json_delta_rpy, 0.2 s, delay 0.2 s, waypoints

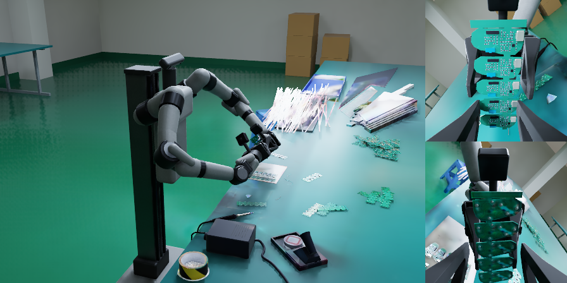R 429 30 165, 0 100 0, 76 0 64, 51. L 442 47 151, 4 -100 4, -76 -6 -64, 36. Base. Camera 800 -1645 819, -31 89 -34, 94 33 0

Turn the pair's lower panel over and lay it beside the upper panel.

{"right": {"position": {"x": -3.6, "y": -8.3, "z": 3.1}, "rotation": {"roll": -0.4, "pitch": -0.6, "yaw": 0.2}, "grip": 0.64}, "left": {"position": {"x": -0.7, "y": 9.9, "z": -0.7}, "rotation": {"roll": 0.8, "pitch": 0.1, "yaw": 0.1}, "grip": 0.00}, "base": {"forward": -1.0, "left": 0.2, "turn_left": 0.0}}
